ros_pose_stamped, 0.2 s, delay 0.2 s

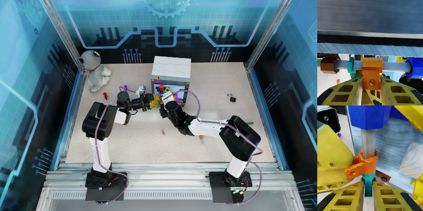R 372 19 132, 83 37 -42, 42 -91 3, 8. L 380 52 150, 23 -97 -1, 4 0 100, 20. Camera -151 34 984, 51 1 -86, 0 -100 -1
right_pose: {position: {x: 0.3720, y: 0.0190, z: 0.1321}, orientation: {x: -0.823, y: -0.188, z: -0.527, w: 0.104}}
right_gripper: {position: 0.0080}
left_pose: {position: {x: 0.3801, y: 0.0515, z: 0.1499}, orientation: {x: 0.704, y: 0.098, z: 0.068, w: 0.700}}
left_gripper: {position: 0.0202}

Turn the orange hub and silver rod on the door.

right_pose: {position: {x: 0.3709, y: 0.0183, z: 0.1329}, orientation: {x: -0.825, y: -0.189, z: -0.523, w: 0.102}}
right_gripper: {position: 0.0000}
left_pose: {position: {x: 0.3782, y: 0.0514, z: 0.1609}, orientation: {x: 0.699, y: 0.089, z: 0.081, w: 0.705}}
left_gripper: {position: 0.0196}
